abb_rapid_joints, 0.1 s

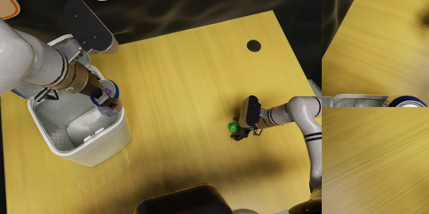R joints 9 95 -81 -78 -123 -86 108, 298 -326 17, 16 30 -94, 88 -47 0, 64. L joints -101 -61 112 60 78 110 -171, 371 75 438, 18 -23 -96, -90 -42 -7, 61. Camera 114 11 977, 33 -8 -94, -25 -97 0
T_ROB_R: MoveAbsJ [8.8,94.6,-81.0,-77.9,-122.7,-85.8,108.3], vmax, fine, tool0;
T_ROB_R: g_MoveTo 64.2;
T_ROB_L: MoveAbsJ [-100.7,-60.9,112.5,60.2,78.5,109.9,-171.0], vmax, fine, tool0;
T_ROB_L: g_MoveTo 61.5;

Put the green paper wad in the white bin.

T_ROB_R: MoveAbsJ [9.1,94.6,-81.1,-77.4,-122.7,-85.7,108.1], vmax, fine, tool0;
T_ROB_R: g_MoveTo 23.6;
T_ROB_L: MoveAbsJ [-98.8,-60.1,112.6,59.6,78.9,109.7,-168.6], vmax, fine, tool0;
T_ROB_L: g_MoveTo 21.2;
